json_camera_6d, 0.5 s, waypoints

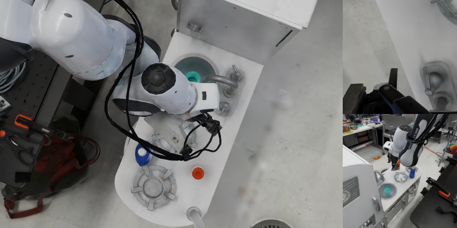R 93 17 1172, 35 26 90, -67 -60 43, 74. Camera 1311, 0 -10 -100
{"arm": {"position": [0.093, 0.017, 1.172], "rotation": [-0.654, 0.755, 0.035, -0.671, -0.601, 0.435], "gripper": 0.074}}

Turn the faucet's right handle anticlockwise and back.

{"arm": {"position": [0.143, -0.002, 1.234], "rotation": [-0.459, 0.888, 0.026, -0.806, -0.428, 0.408], "gripper": 0.045}}
